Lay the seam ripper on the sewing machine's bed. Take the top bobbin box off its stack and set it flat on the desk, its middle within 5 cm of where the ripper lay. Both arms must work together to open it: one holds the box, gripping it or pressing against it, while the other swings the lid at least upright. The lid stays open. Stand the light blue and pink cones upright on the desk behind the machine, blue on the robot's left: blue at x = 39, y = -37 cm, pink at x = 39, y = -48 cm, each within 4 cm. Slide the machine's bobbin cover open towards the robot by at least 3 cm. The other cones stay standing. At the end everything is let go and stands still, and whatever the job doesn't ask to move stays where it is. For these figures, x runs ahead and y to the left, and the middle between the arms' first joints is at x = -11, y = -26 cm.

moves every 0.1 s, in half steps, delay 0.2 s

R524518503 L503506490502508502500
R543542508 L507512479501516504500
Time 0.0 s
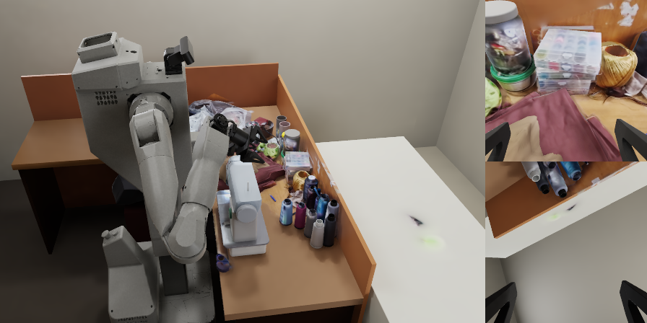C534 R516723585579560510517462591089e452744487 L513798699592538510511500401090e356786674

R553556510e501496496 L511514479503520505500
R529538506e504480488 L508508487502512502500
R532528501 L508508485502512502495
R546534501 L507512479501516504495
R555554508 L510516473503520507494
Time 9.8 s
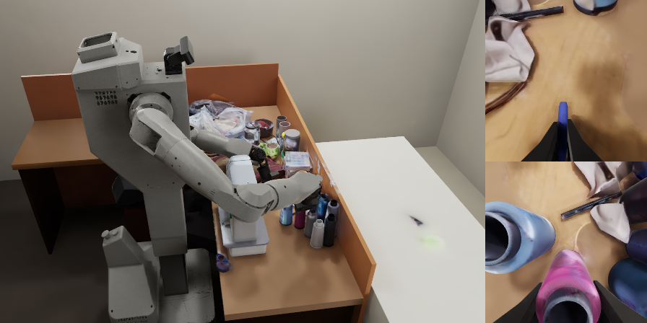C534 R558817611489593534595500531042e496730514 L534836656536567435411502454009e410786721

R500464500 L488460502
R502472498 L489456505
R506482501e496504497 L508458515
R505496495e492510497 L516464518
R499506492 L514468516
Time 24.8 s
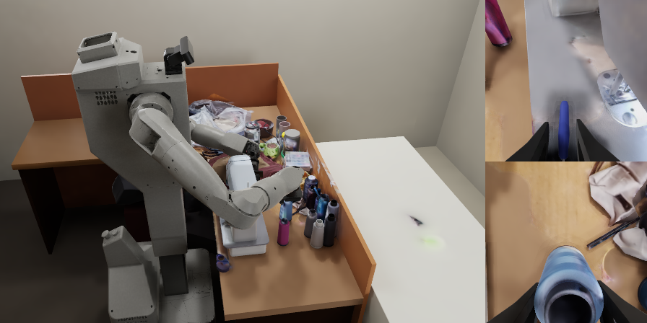C534 R543813620495593536599499515048e491733510 L504818644493546411400501508023e406782730

R503498494
R503498494
hold
hold
hold
hold
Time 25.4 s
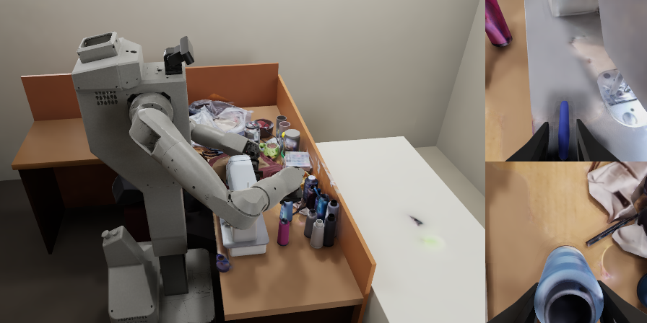C534 R543813619495593535599499515048e490732509 L504818644493546411400501508023e406782730

R483498490500488500500 L497482522
R465496477500478500500 L493464546
R477496478500484498500 L494468540
R485500480500488498500 L484480552502498500496
R478502485500484500500 L471486559
R474500482498482500500 L454488564
R484500488498490498500 L467496548
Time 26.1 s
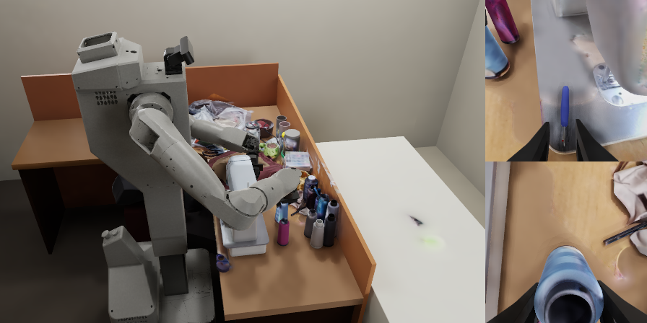C534 R537812615490593535596500527048e489730506 L504813652496546412400502506021e403779735

R488504488500492498500e487508490 L465496529500490502495
R489508492500494500500e489512494 L468490510498488500495
R481514489500492502500 L443496502498488502500
R483514491500492502500 L451502505499490504500
R485510492500492500500 L452500513499486504500
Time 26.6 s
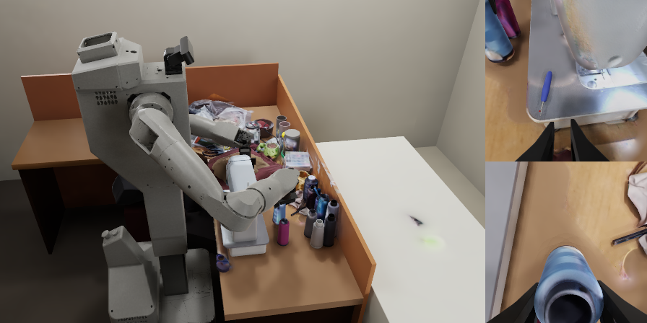C534 R534812612488593534593499536048e487730504 L495812659502546411400502499014e391774742

R491514493 L451496505500484502496
R495510495 L454494499498486502500
R498512498 L444502494497486504500
R500510500e494514501 L456500496500486502500
R498510500e493516503 L456496496500488502500
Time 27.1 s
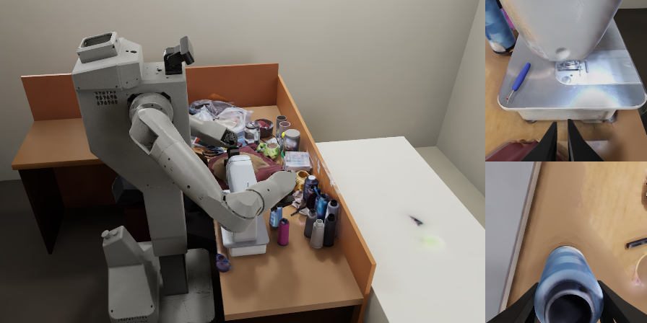C534 R531814611486593533592500540048e486730503 L485813660515546413401501484009e376769744

R496516501 L453496491500486502500
R496514499 L460494494498486500500
R500514500 L449500489498486502500
R498510500 L457500490500486502500
R498510500 L459498492499486504500
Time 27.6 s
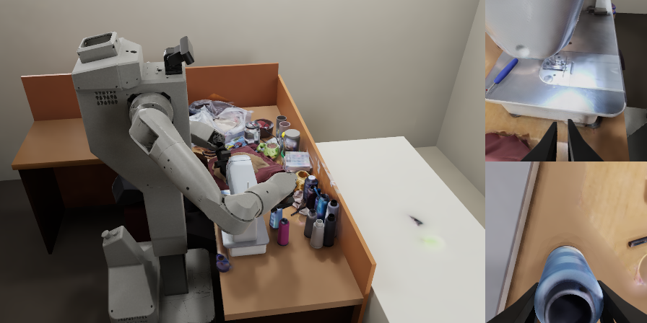C534 R531816611486593533592500539048e485732503 L476813658527546416405502470009e362766742

R500506502 L464498467498486502495
R500506502 L468498443498484500495
R500504500 L471496437496486501500
R498504500 L485494435493494503500
R498504502 L506496446
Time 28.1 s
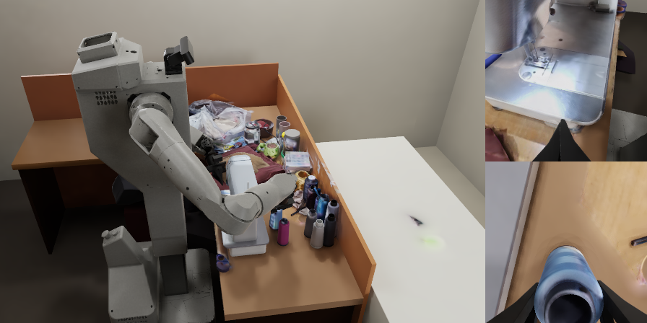C534 R531817610486593533592500539048e485732503 L469814652537547420409502459000e352764737

R498504502 L522490457
L525490467
L515492482
L508502487
L505508491
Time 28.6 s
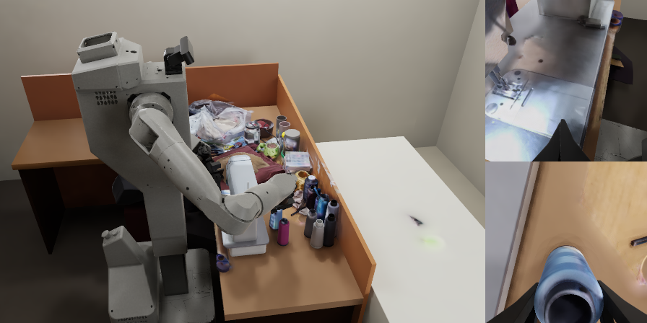C534 R531817610486593533592500539048e485732503 L469815638538546420410500457000e351769728

L507510493
L507504491
L507500495
L506504499
L504510503
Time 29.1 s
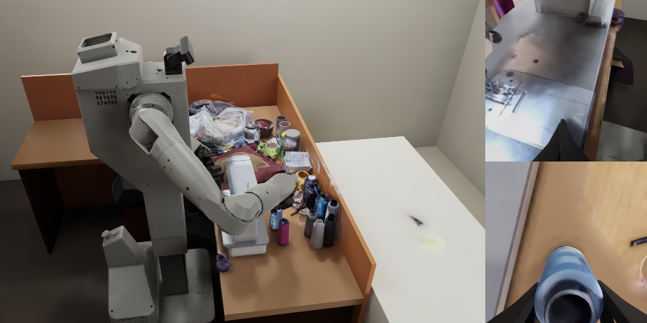C534 R531817610486593533592500540048e485732503 L470817636538546420410500457000e352771726

L502514502
L501514504
R500502500500500500522 L499514504
R500502500500500500522 L499514506
R500500498500500500514 L499514506
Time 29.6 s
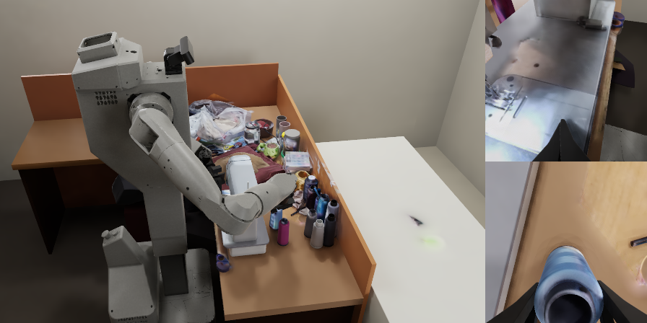C534 R531817610486593533592500539051e485732503 L471818636539544419410501457000e353772726

R502496498 L499514506
R504496499 L499514506
L499514506
L499514506
L499514506
L499514506
L499514506
L499514506
L499514506
L499514506
L499514506
L499514506
L499514506
L499514506
L499512506
L499514506
L499514506
R503470496 L491514505
R503442490 L485512504
R508422489 L479512503
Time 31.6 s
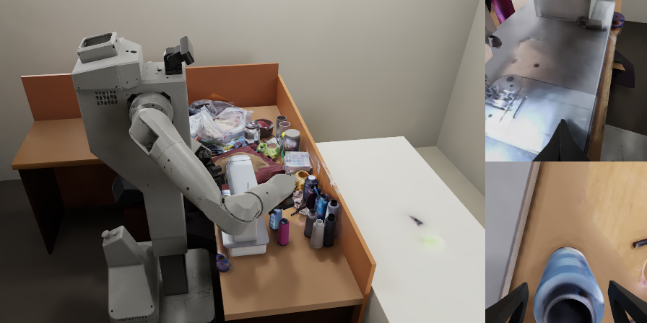C534 R531817611486593533592500540069e485732503 L471818636539544419410501457000e352772726

R514444486 L479512503
R517452496507488495495 L472510500
R517448509513474494495 L464510499
R521460519517468492494 L458510498
R529476522520470489494 L456510498
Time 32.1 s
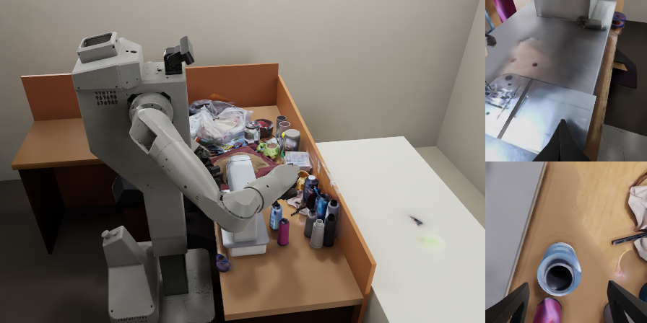C534 R532802611484592536587496549064e486727500 L468818636541544420411503455000e350770726

R527492522518470488494 L456508498
R521498525518468490494 L456508498
R518500533517466492494 L468508499
R519500533520468491494 L482508501
R521498533520468491494 L489492508
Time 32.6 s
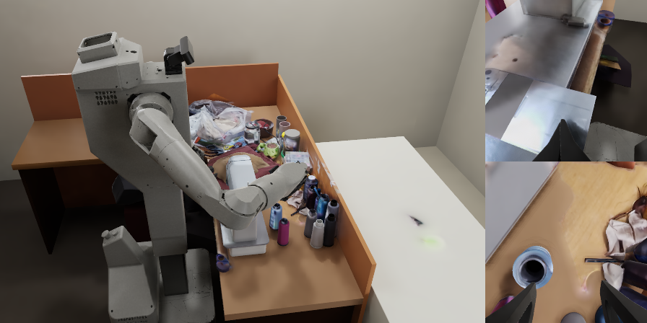C534 R538798615481587545570480568054e488726502 L462817635541544420410502456000e345767727

R520498531518468490494 L488474514
R520498529515470492494 L489468533
R516496527515474494494 L498468544
R515496522513480494494 L498476542
R512498518511486494494 L493480531e502470541
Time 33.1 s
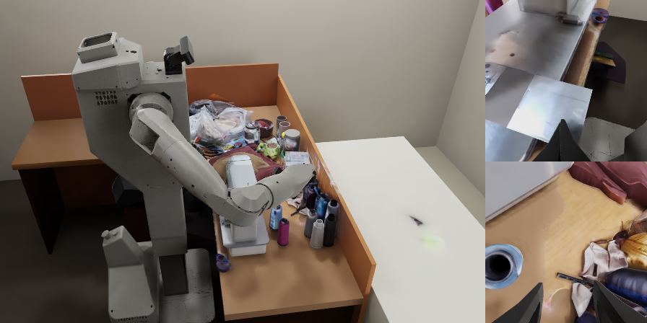C534 R542798621473581552547464581042e492728508 L459815639539547420410500456000e343763730

R508498515507488495494 L494484525e505474537
R506500511505490497494 L497484522
R506498511504492499494 L499486518
R505498511504492499494 L500486514
R505498511504492499494 L500486512
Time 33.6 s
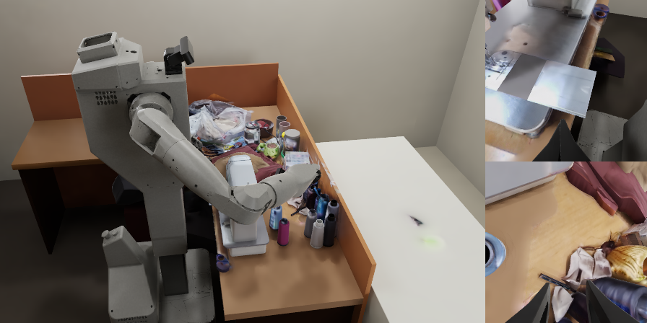C534 R544798625470578554534456583028e494729512 L458813647538548421410500457000e344757738

R507498509504494499494 L500486514e510482530
R507496509505494497494 L502486514e512480532
R505498507502496498494 L503488510
R501498506502498500494 L504490503
R501498506502500500494 L504488499
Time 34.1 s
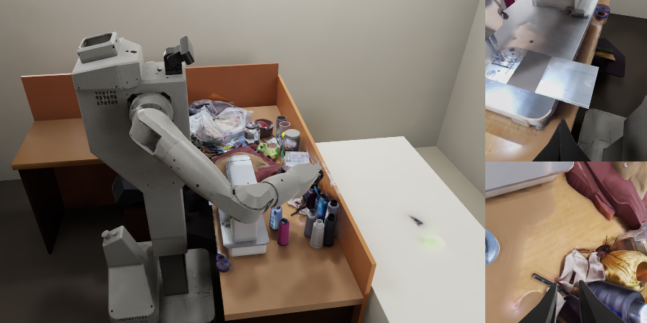C534 R545797626468577555529453583016e495730514 L457812650538548421410500457000e345754742

R500498502500500500495 L504488499
R500498502500500500495 L502492498
R500498502500500500495 L502496500
hold
hold
